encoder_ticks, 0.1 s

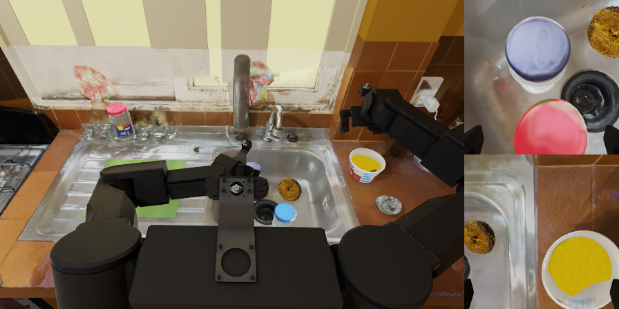R joints -88 59 85 -89 -86 -31 73, 532 -386 337, 38 -2 -92, -2 -100 1, 99. L joints 60 -18 -84 101 59 53 -57, 474 -24 180, 51 -28 -81, -49 -87 0, 87. Camera -185 6 907, 72 1 -69, 1 -100 1
1042,2722,3014,1031,1071,1693,2875,99,2733,1849,1090,3199,2716,2647,1394,87

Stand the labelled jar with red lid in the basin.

1042,2722,3014,1031,1071,1693,2875,100,2751,1801,1134,3245,2697,2649,1348,89
